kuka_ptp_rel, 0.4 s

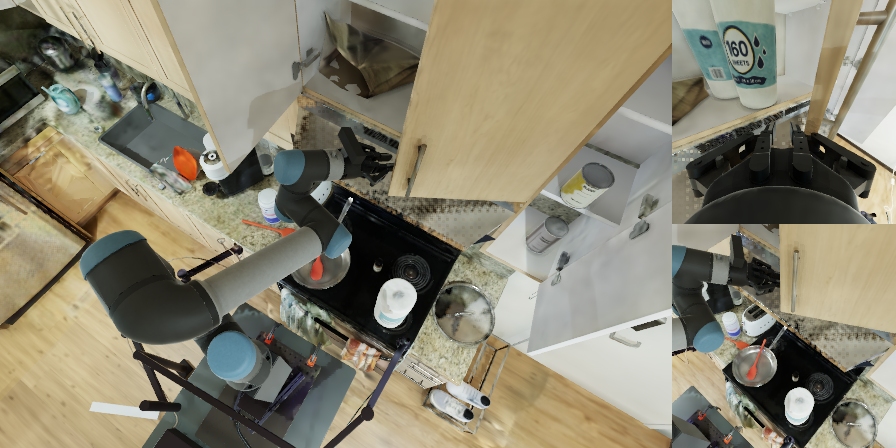R joints -198 -92 113 -177 -109 9, 588 -135 1043, 72 -58 -39, -63 -78 0, 24. Camera 11 -308 1825, 40 23 -89, 49 -87 0

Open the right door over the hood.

PTP_REL {A1 -3.40, A2 -3.54, A3 2.06, A4 2.01, A5 4.49, A6 -1.81}
